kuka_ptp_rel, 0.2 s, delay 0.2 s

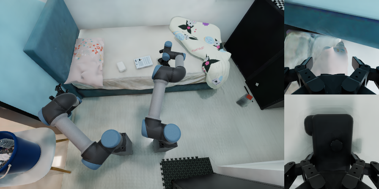R joints -198 -15 39 -114 -90 -38, 871 -338 23, 0 0 -100, 34 -94 0, 71. L joints -135 -12 74 -222 -130 -92, 593 757 97, 96 6 -26, 24 27 93, 85. Camera -149 -3 1231, 46 -3 -89, -8 -100 -1

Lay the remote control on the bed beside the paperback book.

R: PTP_REL {A1 0.00, A2 0.19, A3 -0.02, A4 -0.16, A5 0.00, A6 0.00}
R: GRIP(31.2)
L: GRIP(85.0)
